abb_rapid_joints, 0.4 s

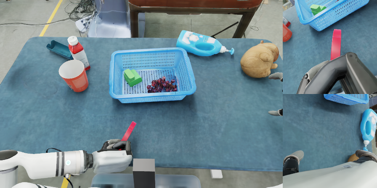R joints 6 -64 5 -93 -86 85 -9, 344 -405 186, 51 35 -79, 85 -5 52, 103, tips -1 64 145, -9 156 155, -15 77 85, -31 80 76, -49 80 72. L joints 0 -79 -28 -117 19 -19 223, 211 90 118, 80 -6 -60, -31 -89 -32, 1, tips 0 99 106, 20 111 137, 24 82 99, 35 81 75, 51 81 66. Camera -1 1 703, 56 3 -83, 2 -100 -3
T_ROB_R: MoveAbsJ [5.6,-64.1,5.2,-92.7,-86.3,85.3,-9.2], vmax, fine, tool0;
T_ROB_R: g_MoveTo 103.0;
T_ROB_R: Set_thumb [-0.9,63.6,145.2];
T_ROB_R: Set_index [-9.0,156.1,154.8];
T_ROB_R: Set_middle [-14.7,76.6,85.5];
T_ROB_R: Set_ring [-30.8,80.4,75.9];
T_ROB_R: Set_little [-48.6,80.0,71.7];
T_ROB_L: MoveAbsJ [0.5,-79.5,-27.7,-117.1,19.5,-19.3,223.2], vmax, fine, tool0;
T_ROB_L: g_MoveTo 1.1;
T_ROB_L: Set_thumb [-0.1,98.9,106.1];
T_ROB_L: Set_index [19.8,111.4,137.0];
T_ROB_L: Set_middle [23.7,82.4,98.5];
T_ROB_L: Set_ring [34.6,81.0,74.5];
T_ROB_L: Set_little [50.8,80.9,65.8];

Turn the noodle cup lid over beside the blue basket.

T_ROB_L: MoveAbsJ [2.0,-86.3,-30.2,-112.4,11.1,-23.5,216.5], vmax, fine, tool0;
T_ROB_L: g_MoveTo 0.0;
T_ROB_L: Set_thumb [0.0,98.9,106.4];
T_ROB_L: Set_index [19.9,111.9,137.2];
